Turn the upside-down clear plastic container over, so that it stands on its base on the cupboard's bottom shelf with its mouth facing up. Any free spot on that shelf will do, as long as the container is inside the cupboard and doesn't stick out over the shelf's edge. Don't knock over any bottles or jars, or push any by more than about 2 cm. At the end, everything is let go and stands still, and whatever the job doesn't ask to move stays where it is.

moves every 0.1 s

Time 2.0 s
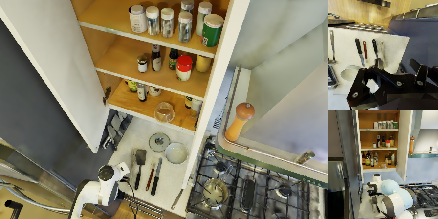C557 R427824340496598521403491521089e420728211

R509495512504496497460
R517490524508492495460
R522487530510490493460
R528485535511489491460
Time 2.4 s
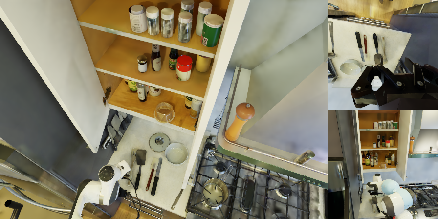C557 R430822345498596528401494515061e420728212

R531483538512488490460
R529483535511488490464
R531482536511488489474
R533480536512487488483
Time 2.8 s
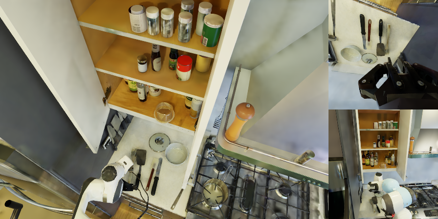C557 R437817354503592539400501504023e422728215

R530481533510488488494
R531479533510488487500
R532477534511488486500
R529479530510489487500
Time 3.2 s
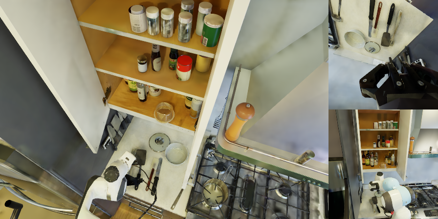C557 R445811363508586550401513493020e423728218

R532477532510488485500
R535474534511487483500
R539469536512486480500
R540467537513485479500
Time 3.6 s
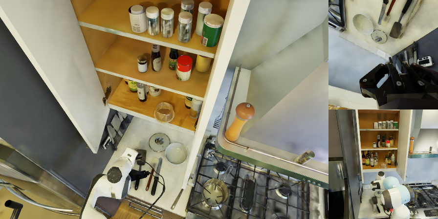C557 R454803372514578561406529484020e425727222

R540466535512485478500
R539465533512486477500
R537465531512487476500
R536464529511487476500
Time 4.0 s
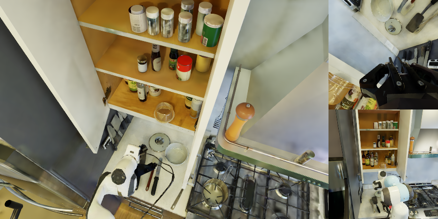C557 R463795379520567571415548478020e426727226

R535464527511488475500
R534464525510488475500
R533463523510489474500
R532464521510489474500
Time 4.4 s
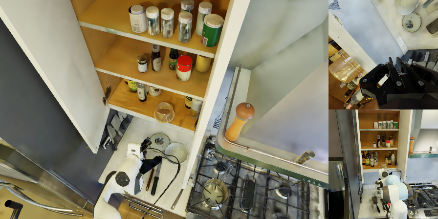C557 R473783386526552582434571476020e428728230

R531463519510490474500
R529464517509490474500
R527464516509491473500
R525464514509492473500
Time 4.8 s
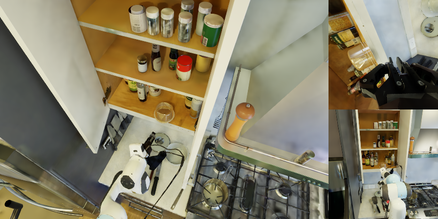C557 R481773389529537589456587478020e430728234

R523465512509493472500
R522465511509493473500
R521465508508494473500
R521465506508495473500
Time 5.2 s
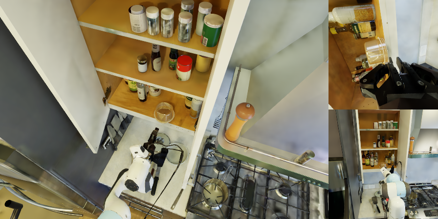C557 R487763391530521593482597484020e432729238

R515475505506496480500
R509485505504498487500
R505492505502498493500
R503494505501499496500
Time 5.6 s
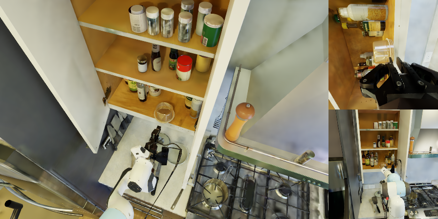C557 R489759391530514594493599487020e433730240

R503494504501499497500
R503495503501500497500
R502496503
R502499502
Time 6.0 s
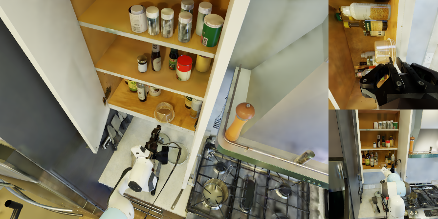C557 R490758392530513594496599488020e434730241

hold
hold
hold
hold
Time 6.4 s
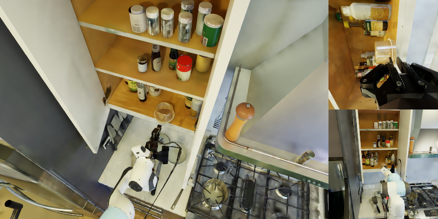C557 R490758392530512594496599488020e434730241

hold
hold
hold
hold
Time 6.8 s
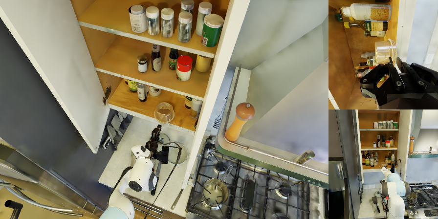C557 R490758393530512594496599488020e434730242

R501502507
R502503513
R503504517501499500500
R504505519
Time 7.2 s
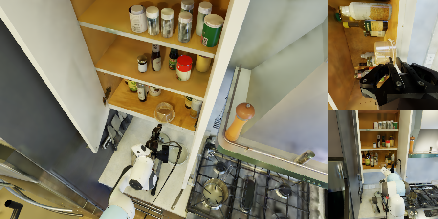C557 R491759395531512594496599488020e435731243

R504504517
R504502515
R502501514
R501499514
